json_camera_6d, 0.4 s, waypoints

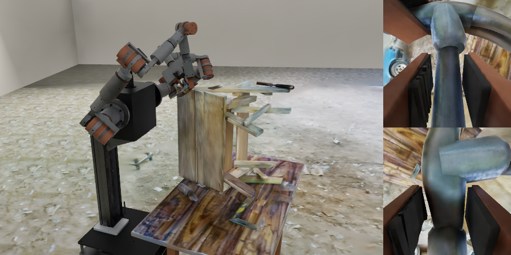R -2 -219 1719, 18 89 43, -8 -42 90, 29. L -34 -226 1784, 48 76 -44, -76 61 23, 22. Camera 1093, 0 -94 -34
{"right": {"position": [-0.002, -0.219, 1.719], "rotation": [-0.981, 0.194, 0.008, -0.076, -0.422, 0.903], "gripper": 0.029}, "left": {"position": [-0.034, -0.226, 1.784], "rotation": [-0.447, -0.226, -0.865, -0.756, 0.612, 0.232], "gripper": 0.022}}

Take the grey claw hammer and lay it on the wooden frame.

{"right": {"position": [-0.002, -0.220, 1.718], "rotation": [-0.981, 0.194, 0.011, -0.073, -0.424, 0.903], "gripper": 0.044}, "left": {"position": [-0.034, -0.226, 1.784], "rotation": [-0.447, -0.226, -0.865, -0.756, 0.612, 0.232], "gripper": 0.000}}
